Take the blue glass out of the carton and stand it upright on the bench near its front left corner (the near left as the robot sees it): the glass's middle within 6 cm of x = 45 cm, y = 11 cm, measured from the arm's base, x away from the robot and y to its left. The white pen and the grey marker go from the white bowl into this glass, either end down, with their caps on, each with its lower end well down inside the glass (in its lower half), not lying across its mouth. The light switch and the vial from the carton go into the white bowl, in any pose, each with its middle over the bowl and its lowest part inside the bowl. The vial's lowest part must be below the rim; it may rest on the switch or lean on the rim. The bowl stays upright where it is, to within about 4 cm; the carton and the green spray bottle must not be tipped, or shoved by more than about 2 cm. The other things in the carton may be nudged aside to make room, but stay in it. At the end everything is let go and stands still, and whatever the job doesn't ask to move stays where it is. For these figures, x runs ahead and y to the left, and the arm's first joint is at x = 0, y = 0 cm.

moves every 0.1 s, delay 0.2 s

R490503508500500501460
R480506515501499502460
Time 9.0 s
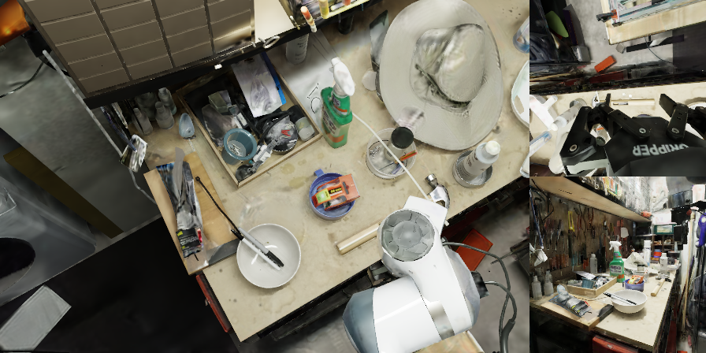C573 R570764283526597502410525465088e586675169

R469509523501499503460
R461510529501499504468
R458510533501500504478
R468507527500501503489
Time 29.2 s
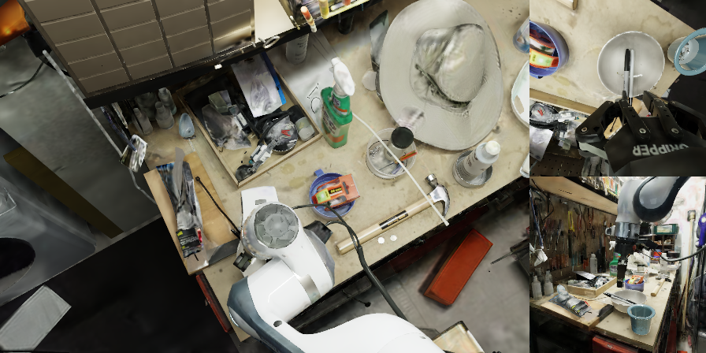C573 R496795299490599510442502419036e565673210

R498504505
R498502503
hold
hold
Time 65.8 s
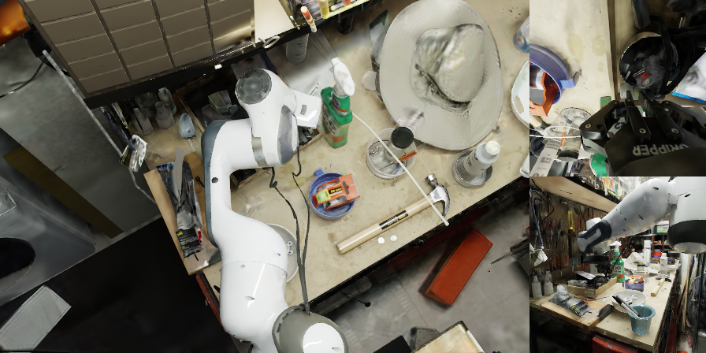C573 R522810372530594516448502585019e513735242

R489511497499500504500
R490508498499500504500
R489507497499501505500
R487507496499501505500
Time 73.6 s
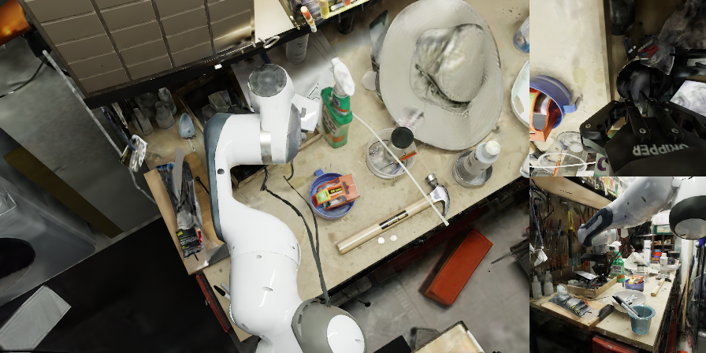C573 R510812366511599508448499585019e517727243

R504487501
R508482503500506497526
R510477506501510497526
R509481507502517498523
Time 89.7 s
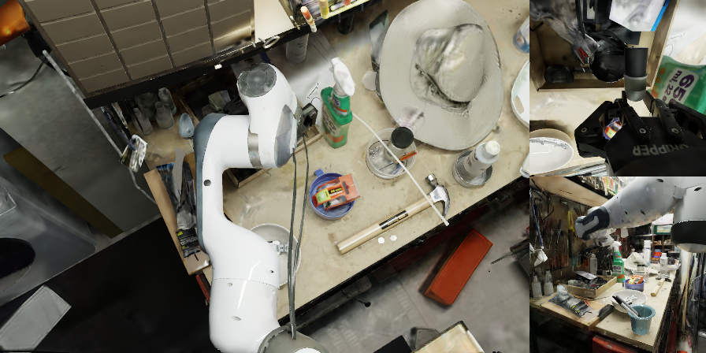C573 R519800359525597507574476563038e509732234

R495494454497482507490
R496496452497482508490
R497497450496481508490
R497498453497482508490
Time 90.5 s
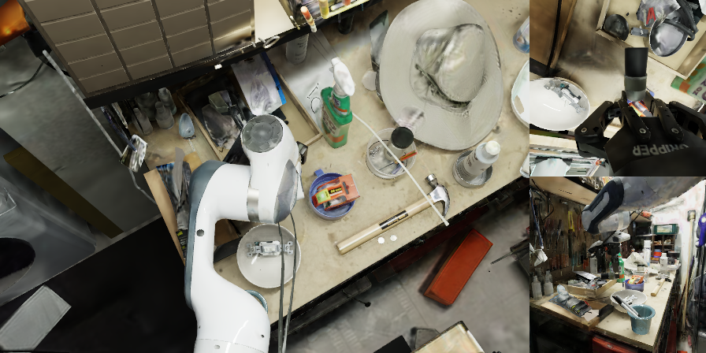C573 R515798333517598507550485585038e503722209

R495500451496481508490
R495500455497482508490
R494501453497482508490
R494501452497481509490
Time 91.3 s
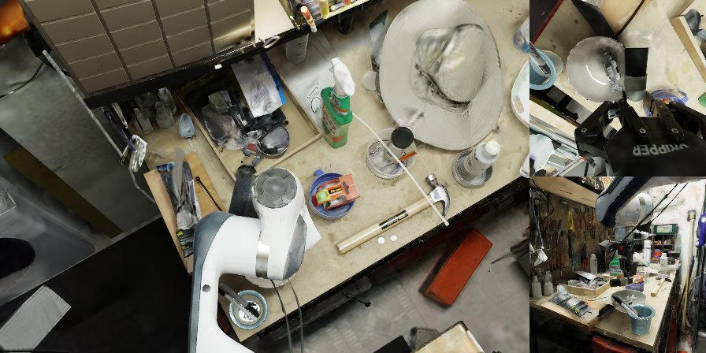C573 R513798307509600503519496598038e506712186

R496509468498487507490
R497514475499489507490
R498520483499492505490
R499521488500495504490
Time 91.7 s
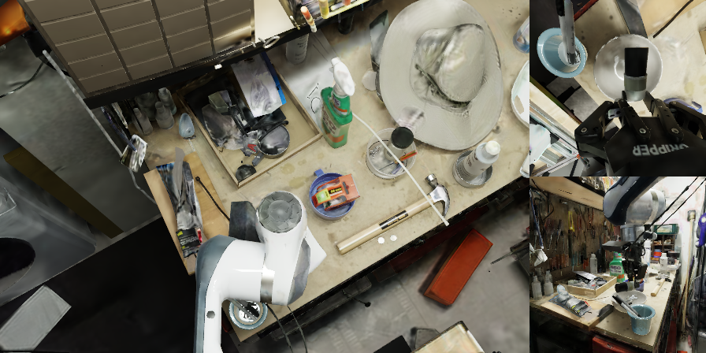C573 R511799296505600500504499600038e509709178

R499521493500496504490
R499517496500497503490e503495501
R499514497500498503490
R498513499500498503490
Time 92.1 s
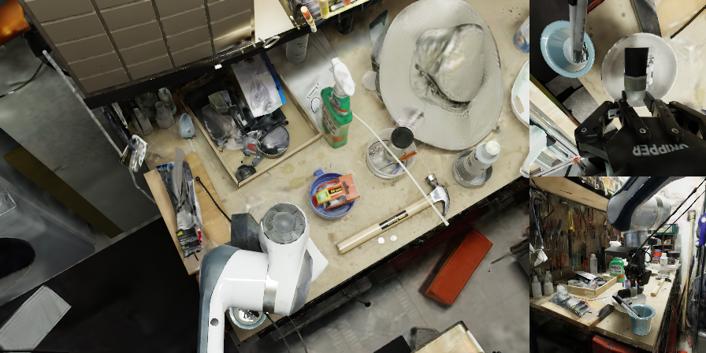C573 R511804292503600500500500600038e510708176

R498512499500499504490
R498513500500499504490
R499513500500499503490
R499512501500498503490
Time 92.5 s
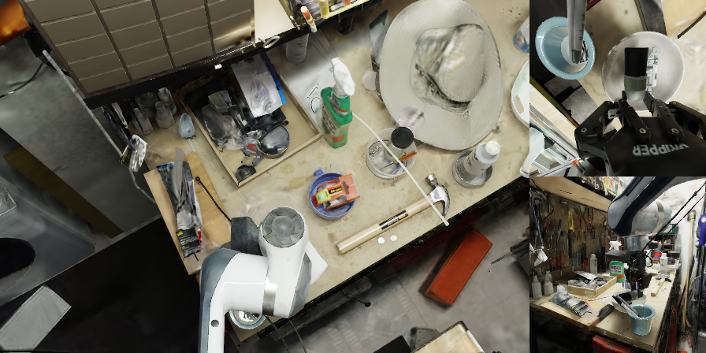C573 R511807292503600500500500600038e510708176

R500510502500498503490
R500507502500498503490
R500505502500499503490
R499504502500499503490
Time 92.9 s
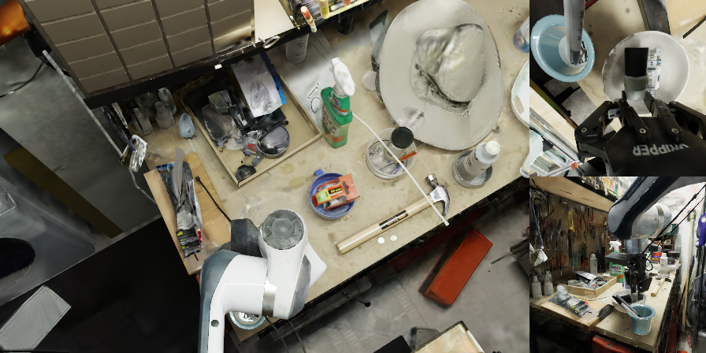C573 R511809291503600500500500600038e510709176

R499504502500499503490
R499504502500499503490
R500503501
R500502500
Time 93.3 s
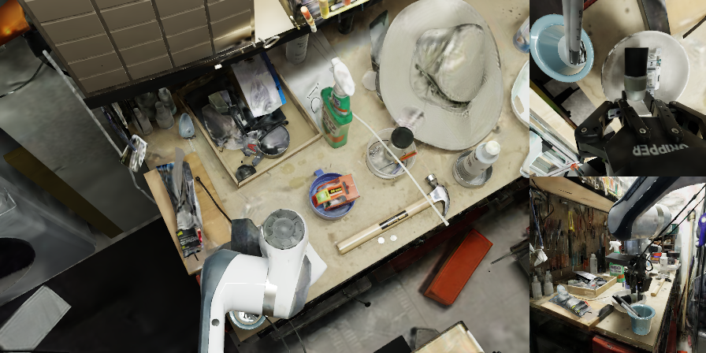C573 R511810292502600500499500600038e510709177

hold
hold
hold
hold
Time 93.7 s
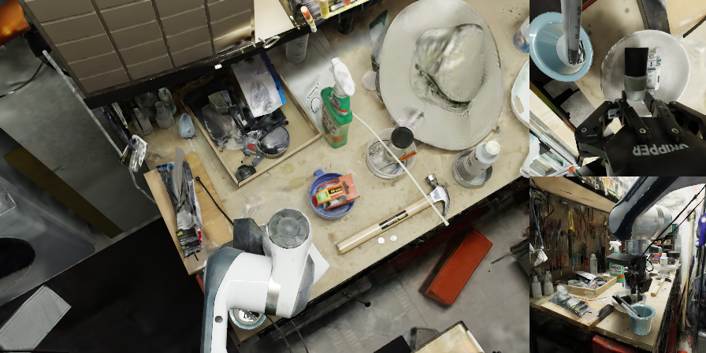C573 R511810292500600500499500600038e510708177

hold
hold
R500500500500500500514
R500500500500500500506
R500500500500500500506
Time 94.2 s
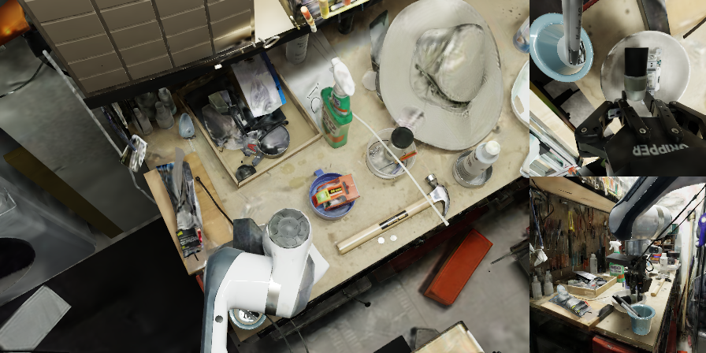C573 R511811292500600499499501600038e510708178

hold
hold
hold
hold
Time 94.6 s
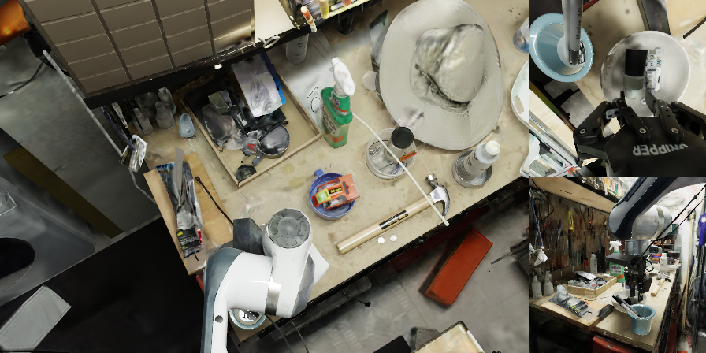C573 R511810292500600500499500600043e510707177

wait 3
R501487500
R501474500
R501455500500500499521
R501440497499499499521
R499440495499500499518
R499447494498501499508
R499466493497502498500
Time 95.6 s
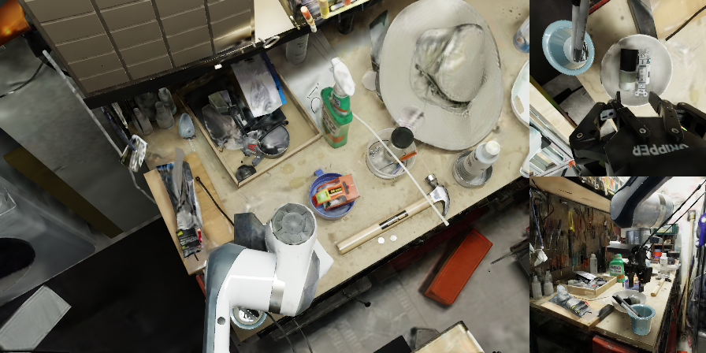C573 R511799293499600502497498600061e512706175

R501481493497502497500
R501491493497502497500
R502495493497502497500
R501495493497502497500
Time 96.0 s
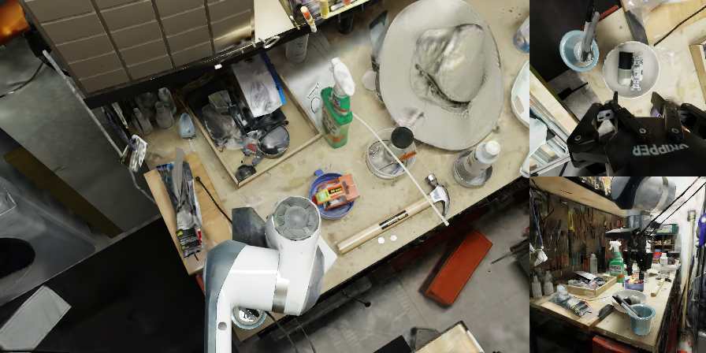C573 R511790294498600502496498600064e514704173

R501495493497502497500
R500495495498502498500
R500495497
R500497498
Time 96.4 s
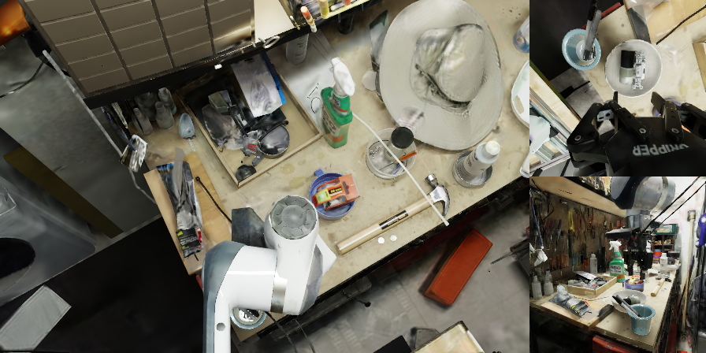C573 R511790293499600501497499600064e514704173

hold
hold
hold
hold
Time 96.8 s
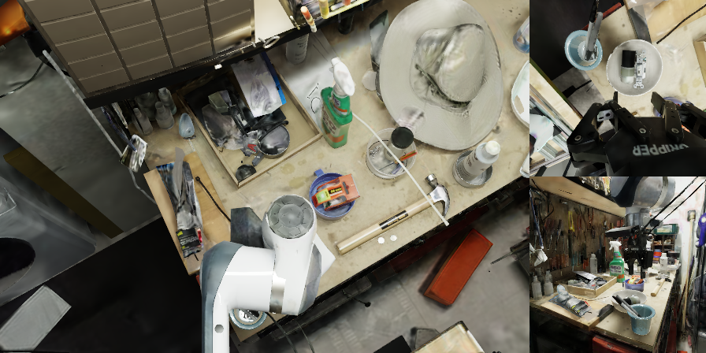C573 R511788292500600500498500600064e515704173

hold
hold
hold
hold
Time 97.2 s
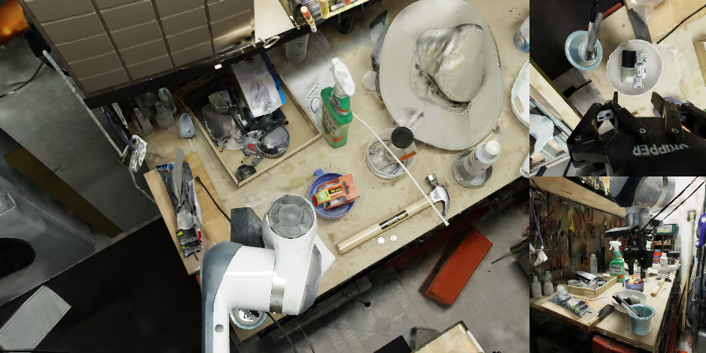C573 R511788292500600500498500600064e515703173

hold
hold
hold
hold
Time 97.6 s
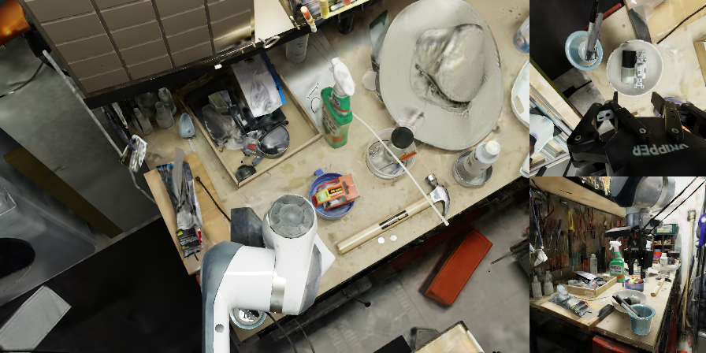C573 R511788292500600500498500600064e515703173

hold
hold
hold
hold
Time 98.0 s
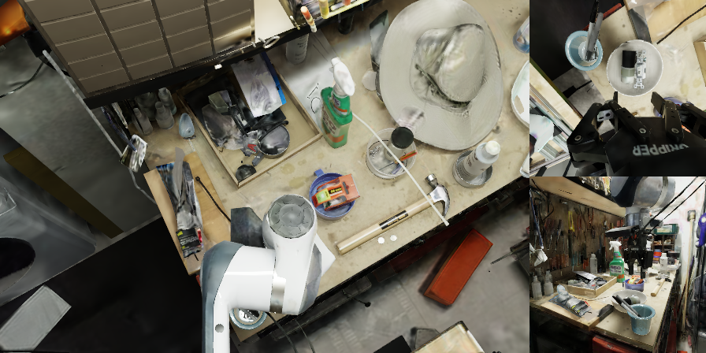C573 R511788292500600500498500600064e515703173

done
